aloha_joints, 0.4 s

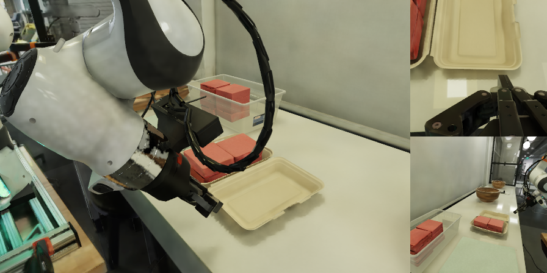R joints -100 18 37 -143 94 158 31, 279 -405 84, 63 -10 -77, -14 -99 1, 0. Camera 25 -689 409, 58 68 -45, 75 -66 -5
[-1.749, 0.322, 0.653, -2.496, 1.636, 2.758, 0.549, 0.00]

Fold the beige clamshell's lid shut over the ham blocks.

[-1.753, 0.347, 0.655, -2.481, 1.663, 2.765, 0.538, 0.00]
